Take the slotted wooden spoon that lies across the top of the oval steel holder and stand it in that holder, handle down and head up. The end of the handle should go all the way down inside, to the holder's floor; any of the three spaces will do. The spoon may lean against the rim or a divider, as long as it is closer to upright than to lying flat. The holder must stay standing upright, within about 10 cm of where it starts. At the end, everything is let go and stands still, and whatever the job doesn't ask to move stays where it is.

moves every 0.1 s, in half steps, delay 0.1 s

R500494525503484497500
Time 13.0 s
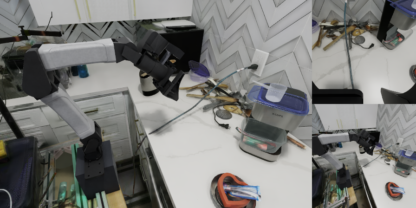C536 R516586388571565526534500406074

R497486552506468496500
R498480573506454494500
R497476588509446492500
R500482593509442492500
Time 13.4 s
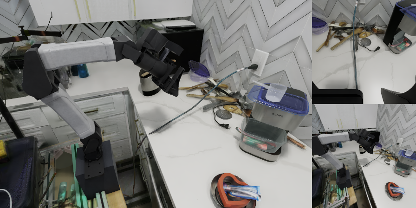C536 R516583395569561539548502412074

R498488592508442494500
R495488594506440494500
R493486595508440494500
R493484593509440492500
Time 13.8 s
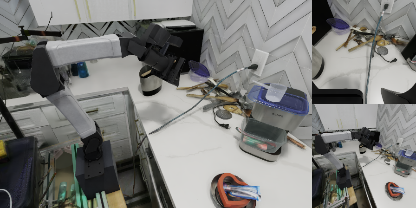C536 R516580408557557559570503429074

R492484592509440492500
R492486586509442492500
R490490577506448494500
R491494564506456496500
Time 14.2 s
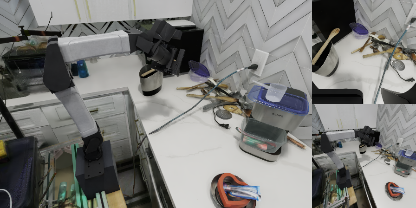C536 R516576422541551575587502451074

R491500545503468497500
R490504537503474499500
R489506532502476501500
R493506532501478503500
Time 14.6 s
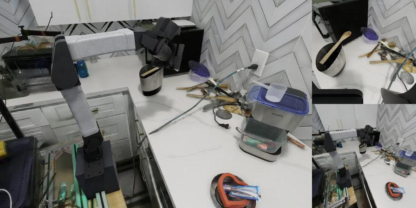C536 R515574426534549580592501461074

R494508530501478503500
R491512526499480504500
R487514525498482506500
R487514525498482506500
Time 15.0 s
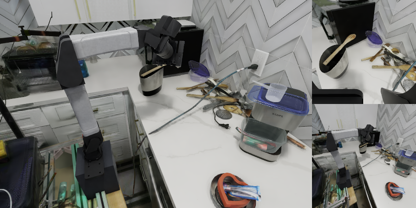C536 R516572430529547584595499468074

R488516521498484506500
R489520513497488508500
R489522507497492508500
R490522505496494507500
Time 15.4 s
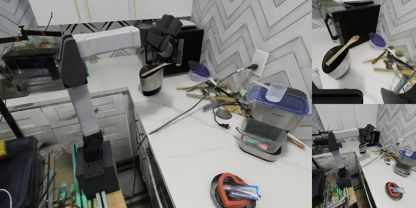C536 R516572432525546585596498473074

R492522506496494507500
R492522506496494507500
R492520504497496508500
R495512502498498506500
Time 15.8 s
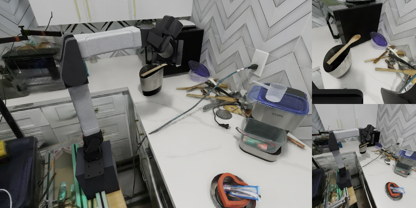C536 R515574432522548585597500475074

R496504501
hold
hold
hold
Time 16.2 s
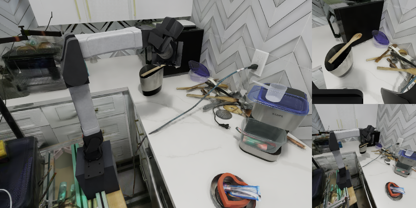C536 R514574432521548585597501475074

hold
R503510528504500512500
R503518558509500524500
R505522572511502529500
R506520580514504532500
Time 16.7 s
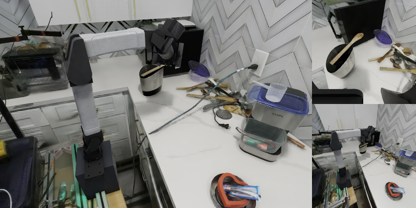C536 R514578439515549586597510477074

R507510583518506534500
R511498578519506530500
R509498584521506531500
R509502585522506533500
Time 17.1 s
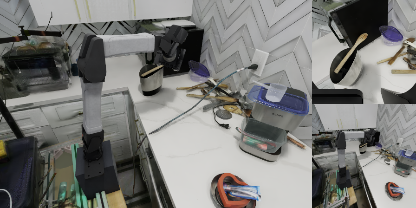C536 R514583451508547588593529476074

R510502582521506532500
R511504584520506534500
R511502586520506534500
R510498582521506531500
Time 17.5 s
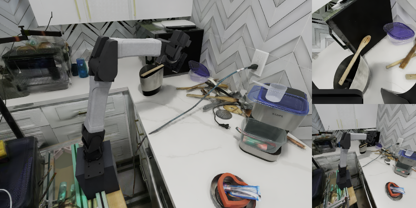C536 R515588463502541591586547477074

R509500585521506532500
R508500587522504535500
R512498582521504532500
R509502584520504534500
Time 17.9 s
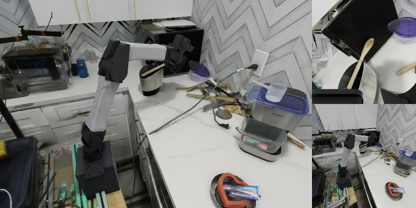C536 R515591476496535594576562480074

R508500581520506534500
R509498579519506532500
R506492555515504524500
R507490547514504520500
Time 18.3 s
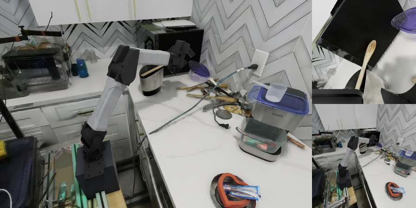C536 R515595488492528596564575483074

R510486539513504517500
R512488540514504515500
R509494537512502515500
R504498531508502513500
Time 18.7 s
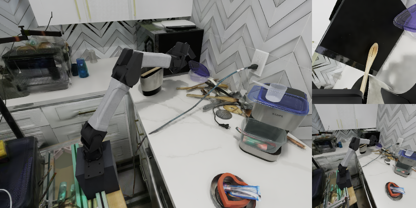C536 R516595493491523597558580486074

R504498527509502511500
R505496523508502509500
R507494522508502507500
R507496523508502507500
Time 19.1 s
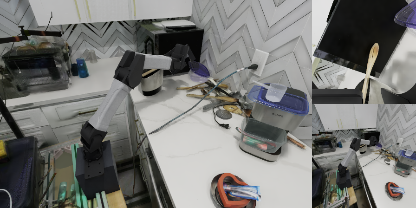C536 R516596496490521597553584487074

R506496519506502506500
R504498512505502504500
R504496508
R506494506
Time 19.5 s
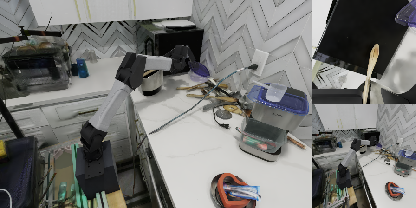C536 R516596498490520598551585488074

R507496504
R507496504
R505498504
R505500504
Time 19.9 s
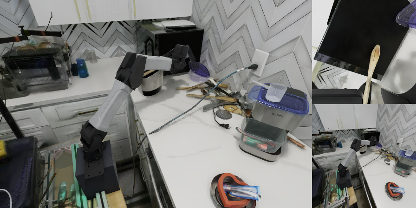C536 R516595499490518598551585489074

R504500501
hold
hold
hold
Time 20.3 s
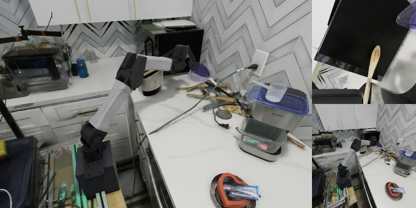C536 R517595499491518598551585490074

R501512511506500515500
R499522523510500527500
R496534530514500539500
R492540535514500545500
R488530536517498544500
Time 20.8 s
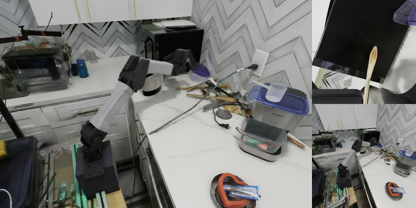C536 R518602504490510599535593494074

R485520537517498542500
R487504538517498536500
R490492541516500529500
R492480542512500519500
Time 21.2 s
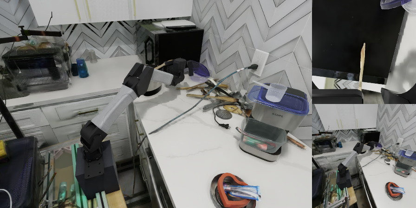C536 R516608509488503599519598499074

R493478538511500512500
R495484532506502508500
R500494519502502505500
R503504516498504506500
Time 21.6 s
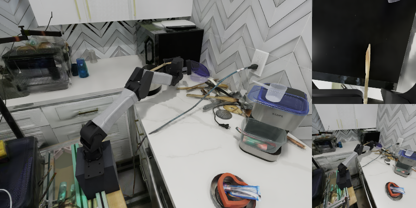C536 R514603515487497599515599505074

R503510516496502505500
R502512518496502505500
R499514521494502506500
R497518522494502506500
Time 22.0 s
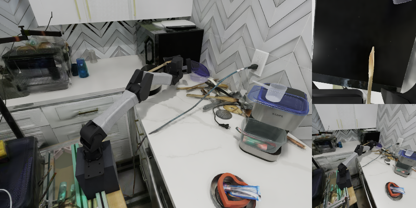C536 R515602517488495599516598507074

R498520518491502508500
R501520511491502508500
R502520505491502508500
R504518501492502506500
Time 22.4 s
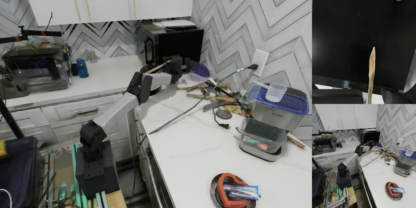C536 R514603519487495599516599507074

R504516501494502506500
R504516501494502506500
R504514501494502504500
R502510501
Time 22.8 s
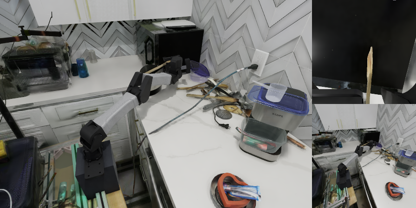C536 R514604519488497599514599504074

R502508501
hold
hold
hold
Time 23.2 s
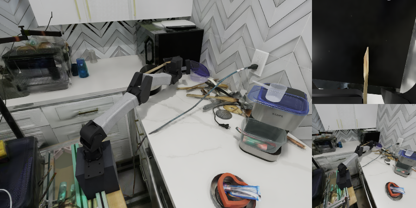C536 R514605519489499599513599503074

hold
hold
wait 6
R500498500501500498460
R500498500501500498460
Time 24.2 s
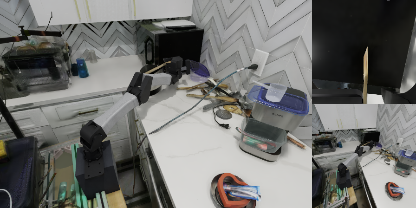C536 R514605519489499599513599503060

R498498499501500498460
R500498500500500500462
R500500500500500500483
R500500500500500500494
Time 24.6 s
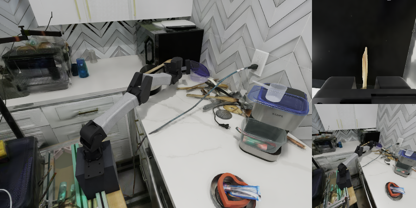C536 R514605519489498599513599503006

R500500500500500500494
R500500500500500500494
R501468492504500489494
R501438485508500477494
R500408477512500466494
R495376473518500453494
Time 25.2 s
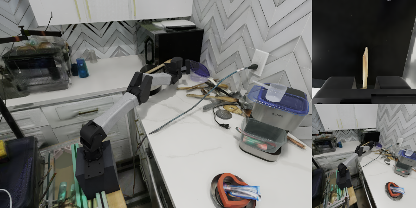C536 R514604519489499599516599503006

R491354471521500444494
R490346469525502441494
R486354472525502441494
R483366475525500441495
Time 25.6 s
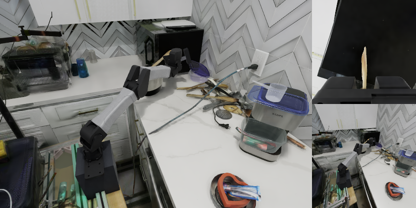C536 R513588517488494599540591511006

R479382480525500441495
R472392484522500442495
R465392486523500440495
R458386486525498439495
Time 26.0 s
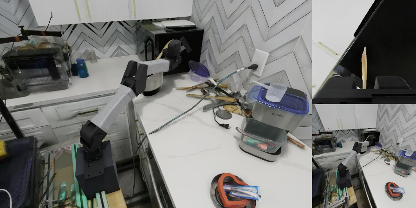C536 R513579515488489599562577516006

R445390487526498437495
R438398489526498437495
R433410485525498439495
R432414483528498438495
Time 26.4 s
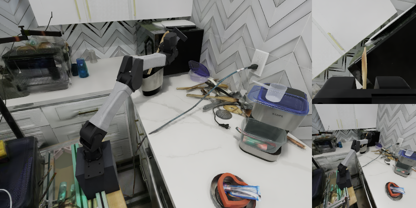C536 R505571515483485597580556522006

R431418478528498438495
R430420476528498436495
R429424473530500438494
R431426474528500442495
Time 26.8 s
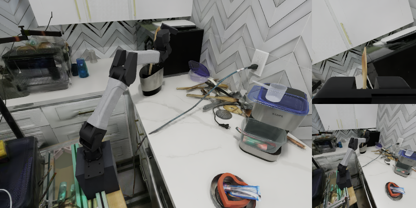C536 R496568515478483596591532527006

R439432475528500450494
R451436477525500458495
R462442476521500465495
R468446476519500470494
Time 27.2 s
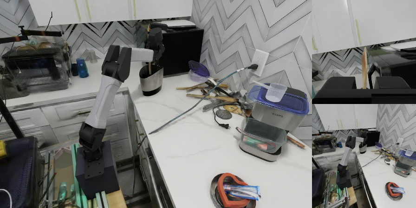C536 R489566513473481595595513529006

R471448475517500474494
R468448476516500478494
R466446476516500478495
R464444477515498480495
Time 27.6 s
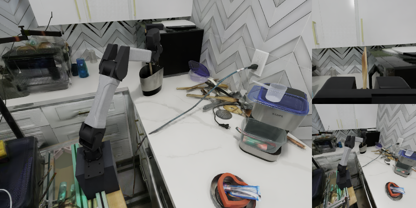C536 R486566512472481594596504529006

R469444479515500482495
R477444480513500486495
R484448480512500489495
R488450481511500493494
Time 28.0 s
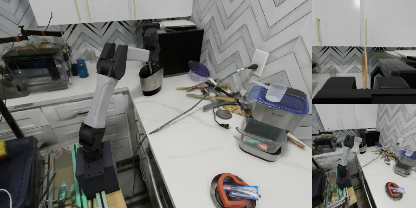C536 R484565512471481594596498530006

R488452481510500495495
R488452481510500495495
R489454483510500495495
R493464489508500496495
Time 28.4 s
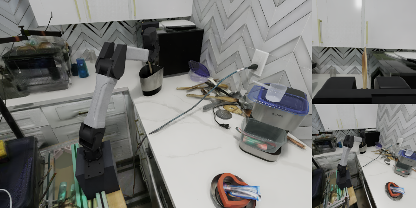C536 R483560510470478593595495529006

R495484496
R499506502
R502518505
R502518505
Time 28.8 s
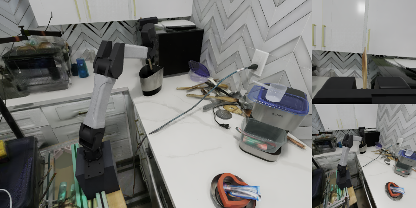C536 R482557509470476592595493529006

R502518505
R502518505
R502516505
R502516505
R502516505
R502514505
R502514505
R503512503
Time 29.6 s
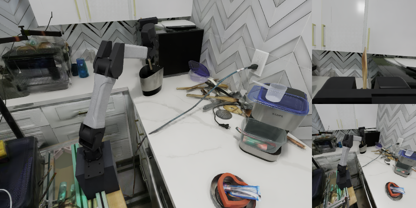C536 R482557509470477592595493529006

R503510503
R501510503
R501506503
hold
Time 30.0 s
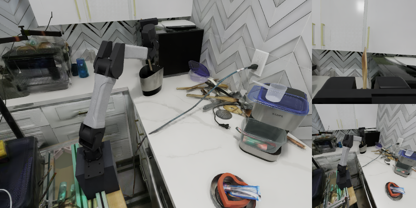C536 R482559510470477593595494529006

hold
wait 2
R501528496501504498495
R504558495503506499495
R502554494503506499495
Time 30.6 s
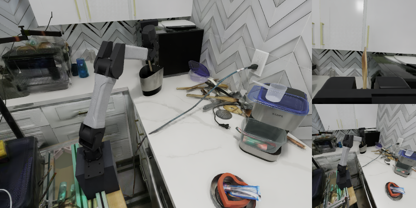C536 R483567510472480594596498528006

R505544491506506496495
R506534489513504492495
R506526489514504490495
R508538488511502491495
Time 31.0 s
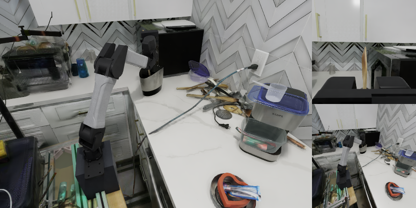C536 R483576509473480594596498527006

R512540489511502491495
R510534489511502491495
R508530490511502493495
R510520491509500492495
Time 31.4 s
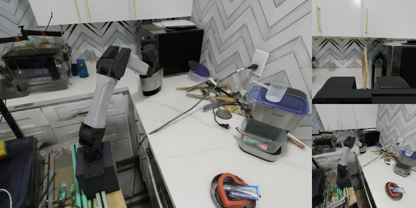C536 R482586508474480594596498527006

R510510491511500493495
R510508491509500492495
R508508490506500494495
R507508492506500496495
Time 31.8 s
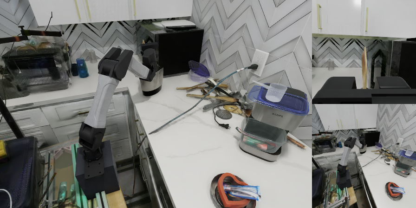C536 R483588508474478594596496526006

R504510493506500496495
R504514493504500495495
R504518493
R504516495
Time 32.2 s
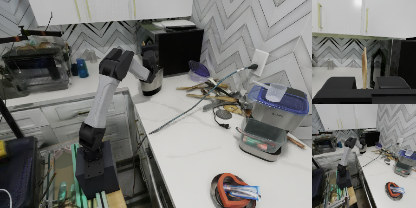C536 R483590507474477594597495525006

R504510495
R504506495
R502504494
R502504494
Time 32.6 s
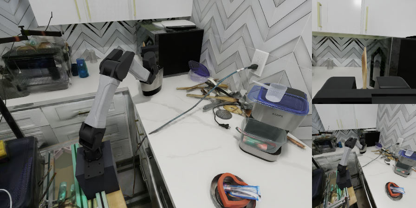C536 R484591507474477594597495525006

R502504494
R501502496
hold
hold
